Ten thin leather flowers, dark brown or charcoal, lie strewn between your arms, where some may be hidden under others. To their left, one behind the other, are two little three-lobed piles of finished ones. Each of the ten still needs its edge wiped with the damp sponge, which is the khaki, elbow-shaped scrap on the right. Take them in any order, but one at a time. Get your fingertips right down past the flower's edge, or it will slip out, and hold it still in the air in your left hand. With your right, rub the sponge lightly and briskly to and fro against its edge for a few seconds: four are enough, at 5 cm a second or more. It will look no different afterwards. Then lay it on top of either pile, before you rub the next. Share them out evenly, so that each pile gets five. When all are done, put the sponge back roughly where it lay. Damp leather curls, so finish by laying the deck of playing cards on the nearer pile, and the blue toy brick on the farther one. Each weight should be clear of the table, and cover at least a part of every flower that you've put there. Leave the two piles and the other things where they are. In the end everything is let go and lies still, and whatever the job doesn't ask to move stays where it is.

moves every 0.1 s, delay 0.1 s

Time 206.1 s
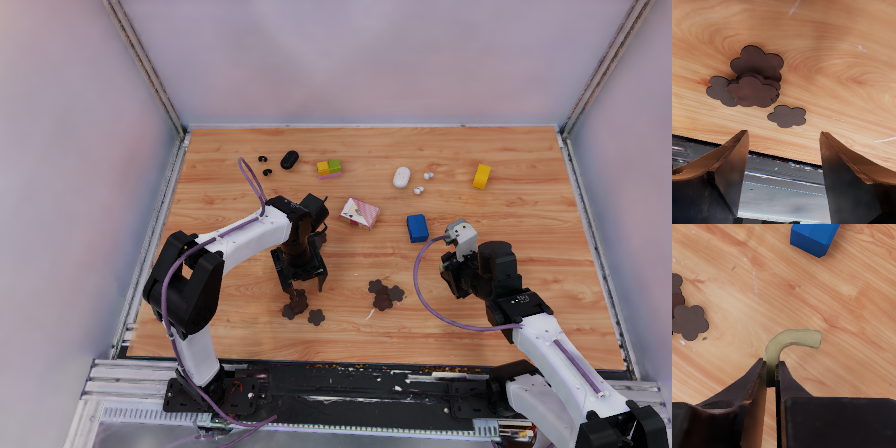C559 R548722351459560569586500551009 L473731345500600495594501533052

L544499493500509499500
L531504493499506500500
L532505494499506500500
L535504496500507499500
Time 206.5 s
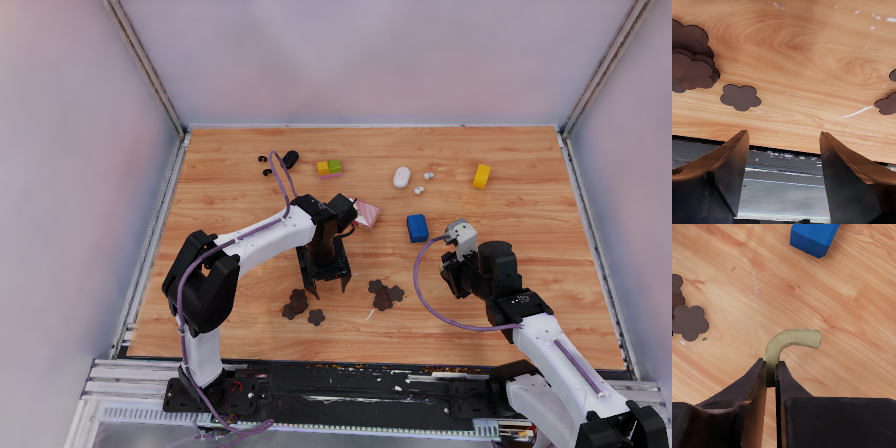C559 R548722351459560569586500551009 L485729344503600497597498523052

L545504497501509499500
L536505495501507499500
L535506494500507499500
L534506495500507499500
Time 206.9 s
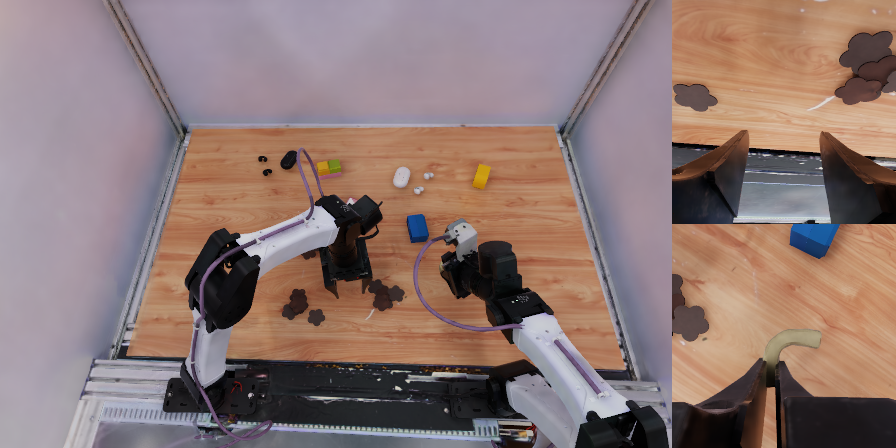C559 R548722351459560569586499551009 L498729343505600498599496514052

L541505497501508498500
L535506495501508499500
L528510492501509500500
L521512494501508500500
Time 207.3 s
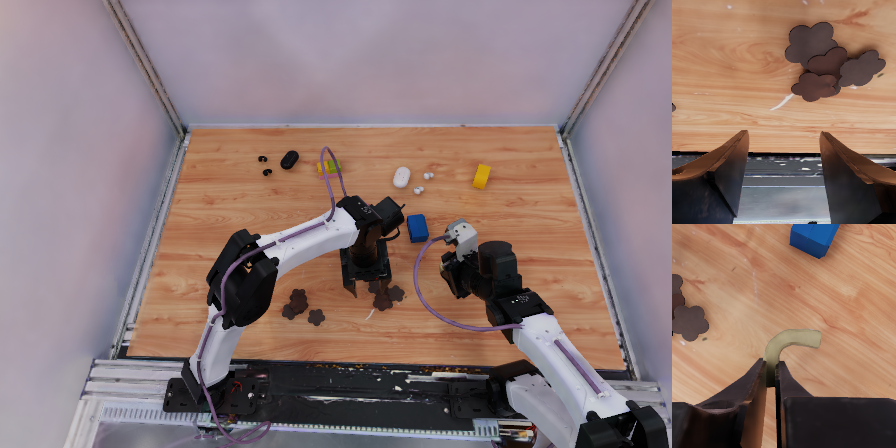C559 R548722351459560569586499551009 L509730343507600499599493508052

L519514497501508499500
L518514497501508499500
L516512498502508499500
L513511498502506498500
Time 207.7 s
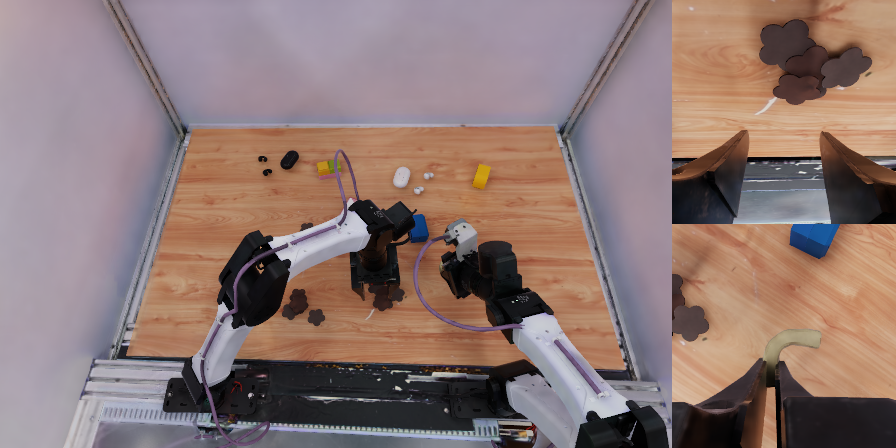C559 R548722351459560569586499551009 L512733342507600499600493503052

L510512498502505499500
L507514499501503499500
L506517499501503499500
L506519499
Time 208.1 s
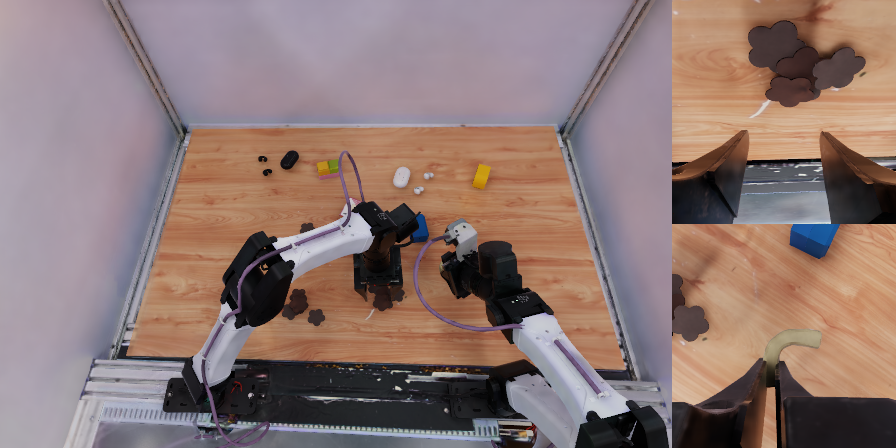C559 R548722351459560569586499551009 L513733342508600499600492501052

L505519498
L503518497
L502516496
L501515496
